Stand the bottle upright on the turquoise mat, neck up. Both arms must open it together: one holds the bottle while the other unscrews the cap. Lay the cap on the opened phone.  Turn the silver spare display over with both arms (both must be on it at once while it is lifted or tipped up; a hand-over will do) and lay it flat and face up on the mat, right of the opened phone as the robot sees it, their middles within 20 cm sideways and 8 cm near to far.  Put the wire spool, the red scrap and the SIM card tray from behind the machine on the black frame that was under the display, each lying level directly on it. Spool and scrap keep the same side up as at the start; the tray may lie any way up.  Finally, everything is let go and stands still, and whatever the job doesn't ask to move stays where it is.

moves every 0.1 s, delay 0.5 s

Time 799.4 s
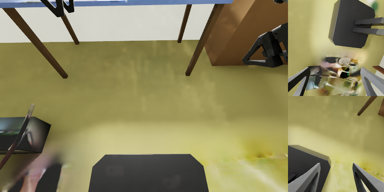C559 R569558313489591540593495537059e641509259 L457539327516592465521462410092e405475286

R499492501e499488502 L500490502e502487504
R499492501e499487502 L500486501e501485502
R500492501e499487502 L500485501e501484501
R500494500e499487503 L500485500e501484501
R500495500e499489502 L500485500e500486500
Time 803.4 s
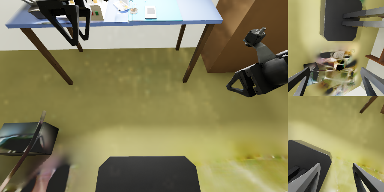C560 R570578304487593536591497540059e642520256 L460554321510587452513451414092e412482292

R500495498 L500496498497500501500e503492506
R500495499 L501495500
R500496498e500499498 L501495500497500500500e503492506
R500496501e500500497 L500495501e503492506
R499497497e500494499 L500493500e503490505
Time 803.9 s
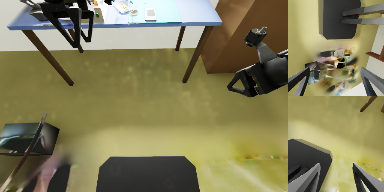C560 R569579305488593534592498540059e641522256 L461557322507587451508450414092e413484295

R500487504e499484502 L500484500e501483502
R500488505e499484503 L501480502e501480501
R500490504e498485503 L501480501e501480501
R499491503e498486503 L501480501e501480501
R498491502e498488504 L501480501e500481499
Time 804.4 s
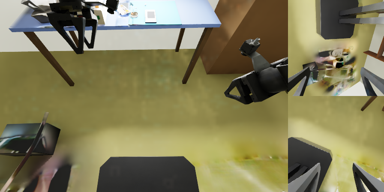C560 R570582302488594533591497540059e642524255 L462560322507585447507447416092e415485297

R497480495498499500500e500482500 L504487496498504500500e507484504
R498480496e500482499 L504490496498504501500e508486505
R498483500e500485499 L503493498498502501500e506488506
R497486501e500487499 L500492499e502490504
R498489500e500488500 L499491500498499500500e502490503
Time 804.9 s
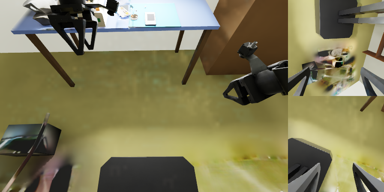C560 R567586299487593534591498541059e639526252 L458561316507585447509447416092e412487292

R498491502 L499493501e502490504
R498496497e499491500 L499490501e502488504
R498490501e499486501 L500485500e502484502
R498489503e499486502 L501481501e501481501
R498490503e498486503 L501481501e501481501
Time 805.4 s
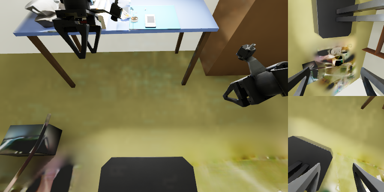C560 R568586302488594532591497540059e640527255 L460564320504584445505445417092e415489298

R498491503e498487503 L501479500e500481499
R499479496498499500500e501481498 L504486495498504500500e508484504
R500480495e501482497 L504490496498504501500e508486505
R499483498e501484497 L503492498e507488505
R499487499e500487498 L500492499498500500500e503490504
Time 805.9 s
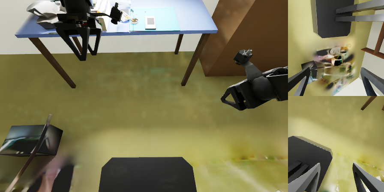C559 R568594298488594532591498541059e640532252 L460569317504583444505444417092e416493297

R500490499e500488497 L499492500e502490503
R500491499e500488498 L499493501e502491504
R500491500e500488499 L500492500498500500500e503490504
R500493501 L500490501e503489503
R500497497e499489499 L500489500e502487503
